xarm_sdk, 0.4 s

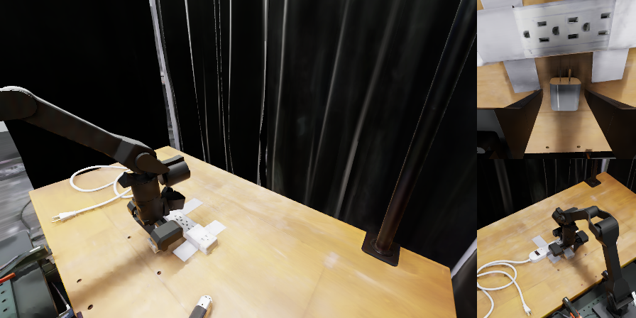R 357 -32 21, -1 0 -100, -9 -100 0, 65. Camera 206 -429 438, 70 57 -44, 63 -78 0
arm.set_servo_cartesian([357.0, -32.2, 20.6, 179.8, 0.5, -5.1])
arm.set_gripper_position(645)

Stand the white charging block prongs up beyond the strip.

arm.set_servo_cartesian([362.1, -32.3, 26.7, 179.8, 15.7, -4.8])
arm.set_gripper_position(615)
